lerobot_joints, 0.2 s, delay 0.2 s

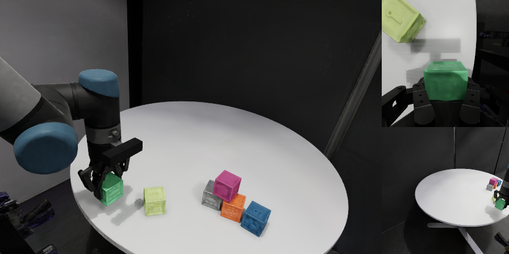R joints -205 -82 139 -146 -90 64, 394 -40 68, 0 0 -100, -100 0 0, 47. Camera 115 -449 515, 75 47 -47, 58 -81 10
{"j1.pos": -205.5, "j2.pos": -82.1, "j3.pos": 138.8, "j4.pos": -146.4, "j5.pos": -90.1, "j6.pos": 64.5, "grip.pos": 55}

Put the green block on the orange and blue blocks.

{"j1.pos": -212.2, "j2.pos": -84.2, "j3.pos": 122.5, "j4.pos": -128.2, "j5.pos": -90.2, "j6.pos": 57.8, "grip.pos": 8}
